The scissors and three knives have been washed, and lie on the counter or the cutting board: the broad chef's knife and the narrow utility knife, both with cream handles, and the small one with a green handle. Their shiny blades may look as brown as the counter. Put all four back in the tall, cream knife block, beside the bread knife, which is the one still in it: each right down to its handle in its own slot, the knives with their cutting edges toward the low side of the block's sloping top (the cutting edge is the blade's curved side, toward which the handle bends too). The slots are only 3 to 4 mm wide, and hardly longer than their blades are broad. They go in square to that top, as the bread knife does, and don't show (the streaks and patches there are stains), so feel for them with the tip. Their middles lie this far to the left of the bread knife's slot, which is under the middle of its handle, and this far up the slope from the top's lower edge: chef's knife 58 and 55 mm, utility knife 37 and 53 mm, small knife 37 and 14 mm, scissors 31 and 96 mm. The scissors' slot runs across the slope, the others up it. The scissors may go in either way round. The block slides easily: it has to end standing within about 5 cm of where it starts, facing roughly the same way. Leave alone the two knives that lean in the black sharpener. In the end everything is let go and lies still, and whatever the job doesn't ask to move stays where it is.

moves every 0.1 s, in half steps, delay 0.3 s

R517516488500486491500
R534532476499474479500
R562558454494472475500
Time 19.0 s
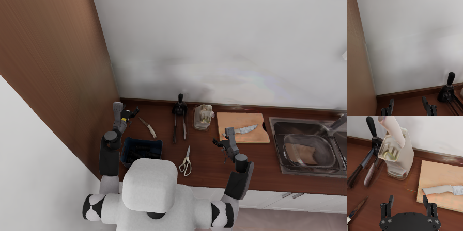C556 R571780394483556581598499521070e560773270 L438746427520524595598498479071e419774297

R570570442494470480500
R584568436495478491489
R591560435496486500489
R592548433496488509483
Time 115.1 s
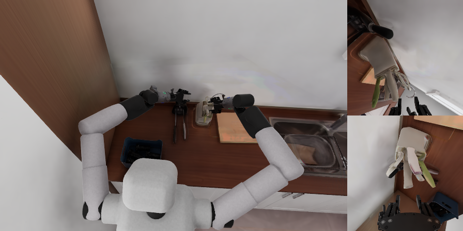C556 R550731418461579546510554416039e595674309 L523730433583542537516419556032e419680349

done
